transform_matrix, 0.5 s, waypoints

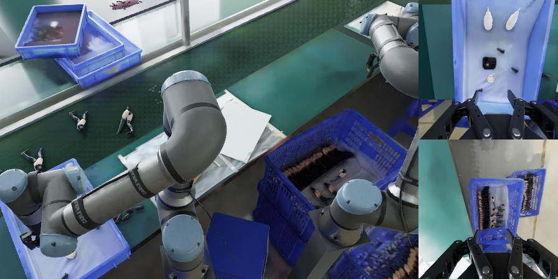R 502 -661 212, -8 16 -98, -95 -32 2, 70. L 124 657 141, 0 0 -100, 45 -89 0, 74. Camera -396 299 1096, 64 -16 -76, -24 -97 0
right matrix: 0.311 -0.947 -0.077 0.502 -0.934 -0.320 0.157 -0.661 -0.173 0.023 -0.985 0.212; gripper: 0.070
left matrix: 0.893 0.451 -0.001 0.124 0.451 -0.893 -0.004 0.657 -0.003 0.004 -1.000 0.141; gripper: 0.074

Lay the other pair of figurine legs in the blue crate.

right matrix: 0.313 -0.947 -0.075 0.427 -0.934 -0.321 0.156 -0.613 -0.172 0.021 -0.985 0.373
left matrix: 0.892 0.451 0.000 0.124 0.451 -0.892 -0.005 0.657 -0.003 0.004 -1.000 0.141
